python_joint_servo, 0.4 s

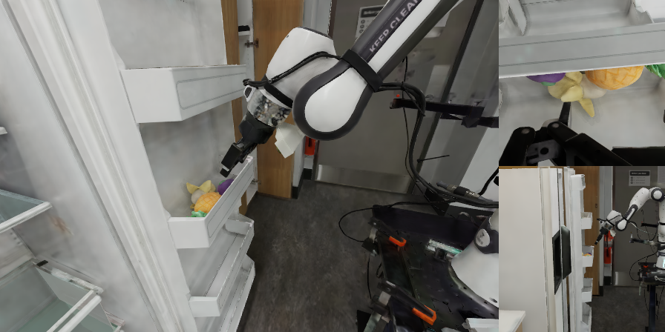R joints 5 2 -2 -141 1 176 5, 609 34 168, 53 2 -85, 2 100 4, 88. Camera 374 457 413, 36 -82 -45, -92 -38 -4
arm.servo_j([0.089, 0.041, -0.033, -2.455, 0.013, 3.072, 0.084])
arm.gripper.move(0.088)

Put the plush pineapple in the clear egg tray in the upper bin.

arm.servo_j([0.110, 0.110, -0.042, -2.404, -0.003, 3.116, 0.128])
